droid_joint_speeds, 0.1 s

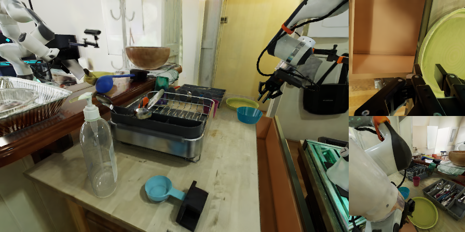R joints -9 13 -51 -137 53 141 -25, 299 -417 56, 36 8 -93, 91 20 37, 26. Camera 383 616 387, 36 -82 -45, -91 -42 3

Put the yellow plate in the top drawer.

[-0.05, 0.20, 0.13, 0.07, 0.19, 0.02, -0.08, 0.73]
